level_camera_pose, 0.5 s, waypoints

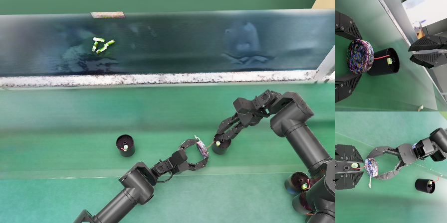R 214 1062 480, -56 81 -19, -27 4 96, 19. L 142 1176 457, 73 41 55, 49 24 -84, 74. Camera 1210, 0 88 48, 100 0 0
R553765370444581481473504596019 L536794364573541555549524416074

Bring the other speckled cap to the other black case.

R553765370444581481474504596019 L536794364573541554549523416089
